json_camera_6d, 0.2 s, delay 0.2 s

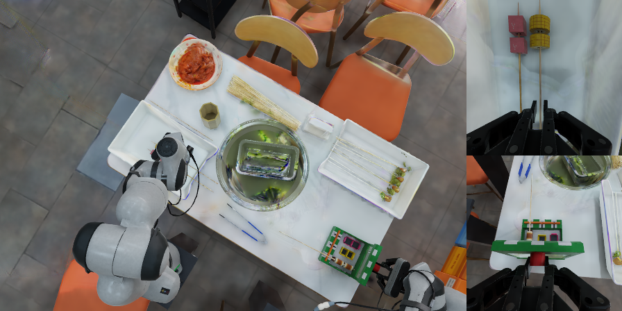R 525 412 1241, -37 -7 93, 44 -89 11, 27. L -202 32 1447, 3 16 99, 54 -83 12, 16. Camera 1475, 0 -14 -99
{"right": {"position": [0.525, 0.412, 1.241], "rotation": [-0.815, -0.452, -0.362, 0.443, -0.889, 0.113], "gripper": 0.027}, "left": {"position": [-0.202, 0.032, 1.447], "rotation": [-0.842, -0.528, 0.113, 0.539, -0.834, 0.121], "gripper": 0.016}}

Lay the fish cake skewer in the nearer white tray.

{"right": {"position": [0.523, 0.409, 1.244], "rotation": [-0.810, -0.463, -0.359, 0.454, -0.884, 0.114], "gripper": 0.026}, "left": {"position": [-0.183, 0.035, 1.384], "rotation": [-0.772, -0.624, 0.125, 0.636, -0.764, 0.110], "gripper": 0.016}}
